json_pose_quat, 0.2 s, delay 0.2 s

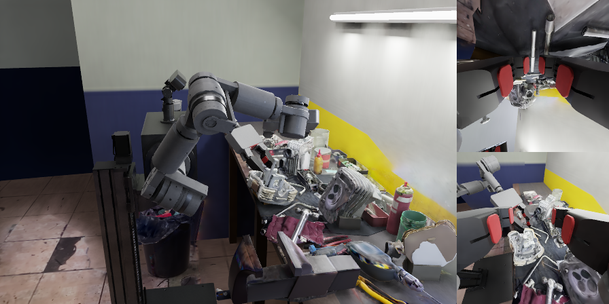R 521 -12 306, 21 86 -47, 97 -24 0, 106. L 535 176 34, 50 -55 -67, 75 66 1, 34. Base. Head 0 45. Camera 103 -1324 724, 14 93 -34, 99 -15 0
{"right": {"position": [0.521, -0.012, 0.306], "rotation": [0.317, -0.674, -0.530, -0.405], "gripper": 0.106}, "left": {"position": [0.535, 0.176, 0.034], "rotation": [0.374, 0.376, 0.832, -0.164], "gripper": 0.034}, "base": [0.000, 0.000, 0.000], "head": [0.000, 0.785]}

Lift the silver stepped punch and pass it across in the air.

{"left": {"position": [0.536, 0.172, 0.033], "rotation": [0.376, 0.376, 0.830, -0.165], "gripper": 0.032}, "head": [0.000, 0.786]}
